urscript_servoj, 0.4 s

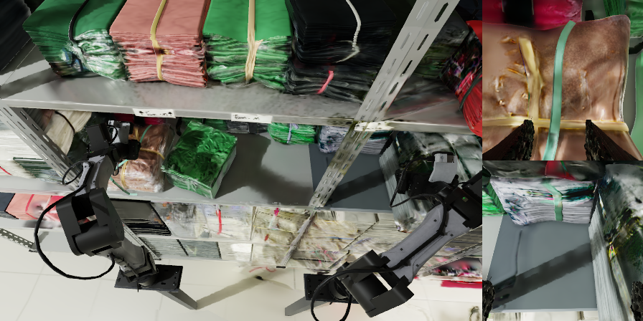R joints -53 68 75 -55 -40 -36, 265 -477 307, 83 -1 -56, -2 -100 -1, 94. L joints 24 90 64 -18 21 17, 420 428 171, 75 -6 -66, -5 -100 3, 38. Camera -147 1 954, 55 3 -83, 6 -100 1
servoj([-0.9240, 1.1861, 1.3046, -0.9569, -0.7067, -0.6204]) # right
rq_move(0) # right
servoj([0.4189, 1.5747, 1.1149, -0.3138, 0.3593, 0.2950]) # left
rq_move(153) # left

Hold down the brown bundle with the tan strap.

servoj([0.4119, 1.6184, 1.1728, -0.2907, 0.3601, 0.2967]) # left
